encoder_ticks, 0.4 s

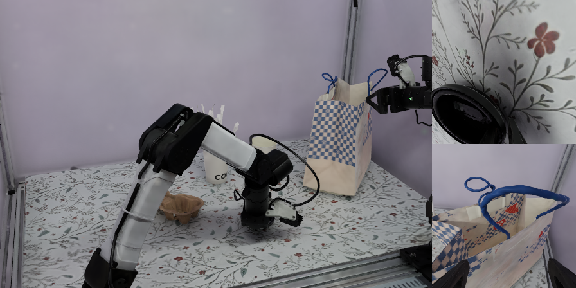R joints -17 52 45 -11 -26 -8, 330 -419 293, 95 16 -27, 17 -99 1, 83. L joints -66 124 86 -34 -14 54, 232 -15 17, 36 -17 -92, -81 44 -40, 10. Camera -772 430 721, 87 -29 -40, -32 -95 0
1859,2638,2558,1925,1757,1959,83,1301,3456,3029,1657,1887,2667,10

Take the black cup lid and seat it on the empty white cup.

1920,2644,2661,1785,1737,2084,82,1305,3375,3070,1589,1887,2613,6
